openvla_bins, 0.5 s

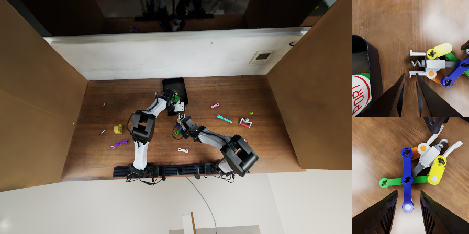R 62 98 906, -25 2 97, 78 -59 21, 43. L 16 -28 951, 51 32 80, -2 93 -36, 21. Camera 910, -1 -37 -93

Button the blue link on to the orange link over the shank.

129 128 120 128 127 128 113 122 124 122 128 129 128 60
